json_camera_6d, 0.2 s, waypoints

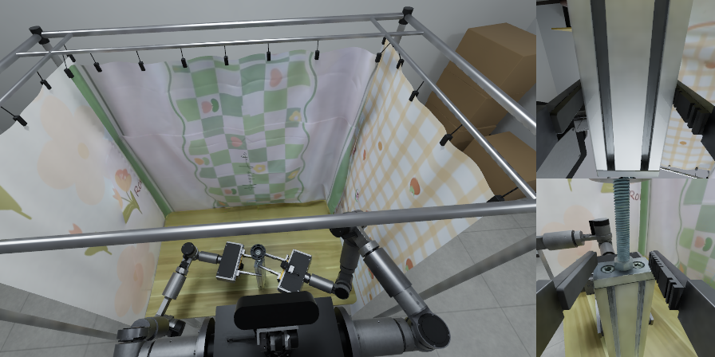R -17 327 965, -90 -23 37, 42 -71 57, 45. L -34 385 1050, 98 14 -12, 19 -77 61, 61. Camera 1294, -2 -62 -79
{"right": {"position": [-0.017, 0.327, 0.965], "rotation": [-0.133, -0.664, -0.736, 0.416, -0.712, 0.566], "gripper": 0.045}, "left": {"position": [-0.034, 0.385, 1.050], "rotation": [0.013, 0.619, 0.786, 0.185, -0.774, 0.606], "gripper": 0.061}}

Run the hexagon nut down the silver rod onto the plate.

{"right": {"position": [0.006, 0.328, 0.948], "rotation": [-0.125, -0.657, -0.743, 0.420, -0.713, 0.561], "gripper": 0.045}, "left": {"position": [-0.063, 0.373, 1.051], "rotation": [0.029, 0.506, 0.862, 0.109, -0.859, 0.501], "gripper": 0.020}}
